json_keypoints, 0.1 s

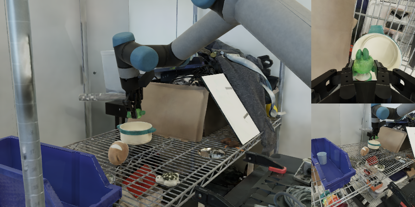R 833 -149 115, 11 -30 -95, -33 89 -32, 36. Camera 61 604 368, 65 -73 -20, -75 -67 0
{"arm": {"points": [819.5, -112.8, 228.1, 841.7, -174.4, 123.6, 823.3, -124.4, 105.4]}}

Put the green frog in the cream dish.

{"arm": {"points": [819.3, -117.1, 166.6, 835.7, -162.5, 56.3, 829.2, -144.8, 49.8]}}
